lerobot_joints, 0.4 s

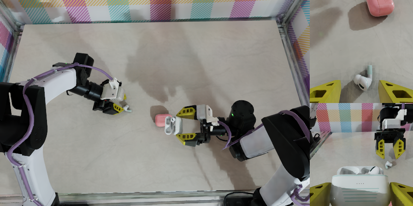R joints 15 105 19 75 -70 -9, 243 -79 107, 9 99 -7, 100 -9 0, 60. L joints -10 122 79 -44 49 90, 360 111 33, -11 -75 -65, -98 18 -4, 39. Camera -6 2 812, 42 -1 -91, -3 -100 -1
{"right_j1.pos": 14.9, "right_j2.pos": 105.0, "right_j3.pos": 18.6, "right_j4.pos": 75.3, "right_j5.pos": -69.8, "right_j6.pos": -9.3, "right_grip.pos": 64, "left_j1.pos": -10.2, "left_j2.pos": 122.3, "left_j3.pos": 79.0, "left_j4.pos": -43.9, "left_j5.pos": 49.5, "left_j6.pos": 90.0, "left_grip.pos": 42}

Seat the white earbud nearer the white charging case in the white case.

{"right_j1.pos": 14.9, "right_j2.pos": 105.0, "right_j3.pos": 18.6, "right_j4.pos": 75.3, "right_j5.pos": -69.8, "right_j6.pos": -9.3, "right_grip.pos": 20, "left_j1.pos": -10.8, "left_j2.pos": 125.4, "left_j3.pos": 79.1, "left_j4.pos": -42.9, "left_j5.pos": 49.4, "left_j6.pos": 89.5, "left_grip.pos": 43}
